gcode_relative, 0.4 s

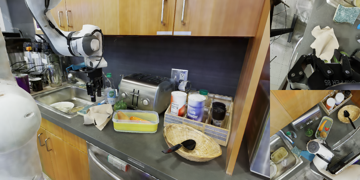R 428 177 156, 0 -1 -100, 93 36 0, 63. Camera -77 -377 455, 80 50 -33, 54 -84 2

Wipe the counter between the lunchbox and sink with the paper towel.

G91 G1 X0.1 Y0.8 Z-6.1 A0.1 B0.1 C-1.8 S63.8
